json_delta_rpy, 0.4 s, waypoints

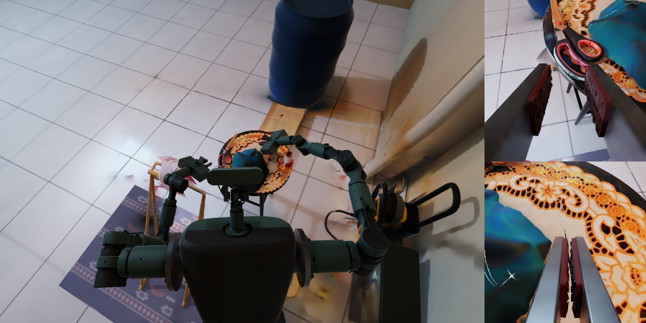R 665 -132 59, 41 56 -72, 80 -60 0, 1. L 526 163 103, 61 -50 -61, -63 -78 0, 21. Camera -110 -21 1241, 49 0 -87, -3 -100 -2

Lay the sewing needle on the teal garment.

{"right": {"position": {"x": -92.5, "y": 35.5, "z": 8.5}, "rotation": {"roll": 0.2, "pitch": -0.5, "yaw": -14.8}, "grip": 0.00}, "left": {"position": {"x": -0.3, "y": -0.1, "z": -0.2}, "rotation": {"roll": 0.1, "pitch": 0.0, "yaw": -0.1}}}
